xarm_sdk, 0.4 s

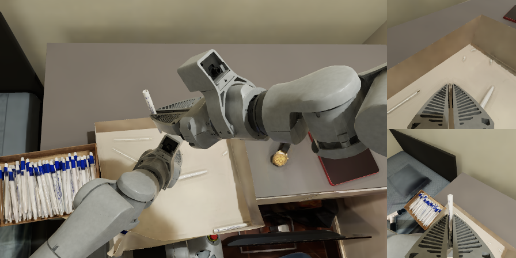R 610 -30 322, 36 47 -80, 66 -74 -14, 8. L 627 -90 22, 47 -37 -80, -61 -79 1, 8. Camera 372 27 881, 34 -19 -92, -14 -98 15
right.set_servo_cartesian([609.8, -30.1, 322.1, -170.3, -35.5, 36.1])
right.set_gripper_position(58)
left.set_servo_cartesian([627.2, -89.8, 22.3, 179.6, -37.1, -37.6])
left.set_gripper_position(53)

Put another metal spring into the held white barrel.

right.set_servo_cartesian([609.7, -30.0, 322.1, -170.3, -35.5, 36.2])
right.set_gripper_position(33)
left.set_servo_cartesian([629.7, -88.9, 20.1, 179.8, -37.2, -37.6])
left.set_gripper_position(50)
